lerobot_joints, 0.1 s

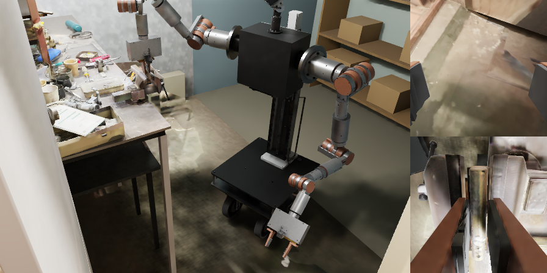R joints -119 -61 138 -78 140 96 -28, 595 -333 135, 1 1 -100, 96 -29 1, 11. L joints -80 -90 92 -100 14 45 -21, 657 460 -386, 73 1 -68, 1 -100 0, 72. Torso joints 438. Base. Head -40 35. Camera 1554 877 788, -62 -55 -56, -67 75 0
{"right_j1.pos": -119.2, "right_j2.pos": -60.7, "right_j3.pos": 137.8, "right_j4.pos": -78.1, "right_j5.pos": 140.3, "right_j6.pos": 96.4, "right_j7.pos": -28.1, "right_grip.pos": 15, "left_j1.pos": -80.4, "left_j2.pos": -90.4, "left_j3.pos": 91.5, "left_j4.pos": -100.1, "left_j5.pos": 13.8, "left_j6.pos": 44.7, "left_j7.pos": -20.6, "left_grip.pos": 100, "t1.pos": 437.6, "forward.pos": 0.0, "left.pos": 0.0, "turn_left.pos": 0.0, "pan.pos": -40.1, "tilt.pos": 35.5}

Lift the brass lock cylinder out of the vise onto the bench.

{"right_j1.pos": -118.4, "right_j2.pos": -61.6, "right_j3.pos": 137.7, "right_j4.pos": -75.4, "right_j5.pos": 141.3, "right_j6.pos": 98.8, "right_j7.pos": -29.2, "right_grip.pos": 0, "left_j1.pos": -80.4, "left_j2.pos": -90.4, "left_j3.pos": 91.5, "left_j4.pos": -100.1, "left_j5.pos": 13.8, "left_j6.pos": 44.7, "left_j7.pos": -20.6, "left_grip.pos": 100, "t1.pos": 437.6, "forward.pos": 0.0, "left.pos": 0.0, "turn_left.pos": 0.0, "pan.pos": -40.0, "tilt.pos": 35.4}
